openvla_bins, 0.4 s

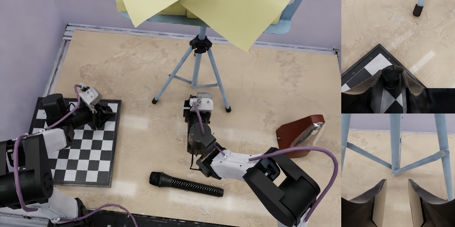R 86 -52 889, 6 -91 42, 100 5 -3, 32. L -215 -10 950, 71 -40 58, 67 64 -38, 24. Camera 918, 0 -41 -91

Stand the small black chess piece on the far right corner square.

128 128 128 128 128 128 94 128 131 140 132 132 123 48
